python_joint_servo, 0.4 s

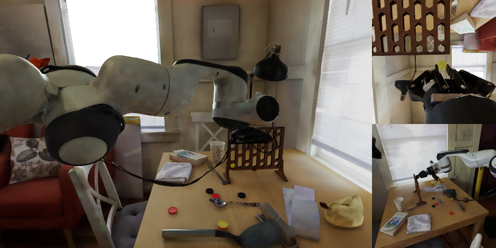R joints -30 71 35 -40 47 130 -95, 925 -95 288, 68 68 -28, -70 71 1, 31. Camera 187 -515 458, 70 68 -22, 69 -72 -3
arm.servo_j([-0.518, 1.244, 0.608, -0.705, 0.827, 2.271, -1.666])
arm.gripper.move(0.031)

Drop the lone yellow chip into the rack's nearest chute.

arm.servo_j([-0.521, 1.255, 0.612, -0.717, 0.830, 2.284, -1.692])
arm.gripper.move(0.021)
